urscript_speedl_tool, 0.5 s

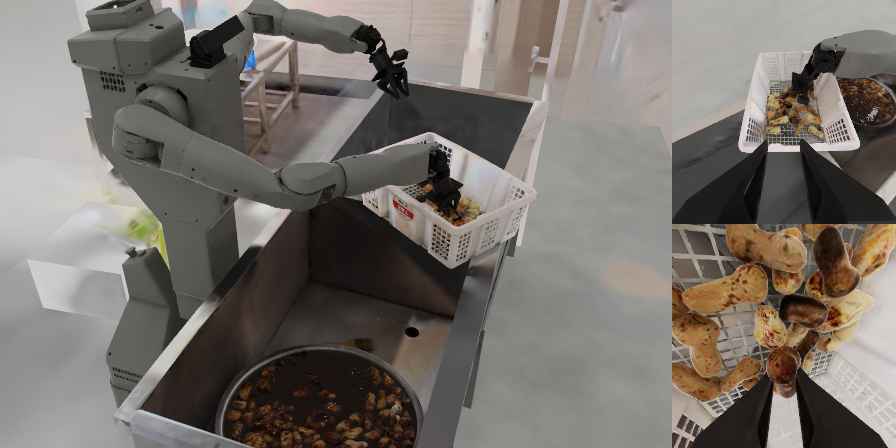R 349 1104 1681, 34 93 11, 78 -34 53, 24. L 208 836 1947, 48 61 -63, -80 1 -60, 39. Camera 1149, 0 56 83, 100 0 0

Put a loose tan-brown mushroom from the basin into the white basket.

speedl(in_tool([0.001, 0.000, 0.002, 0.00, 0.01, 0.00]), a=5) # right
rq_move(194) # right
speedl(in_tool([0.000, 0.000, 0.000, 0.00, 0.00, 0.00]), a=5) # left
rq_move(141) # left
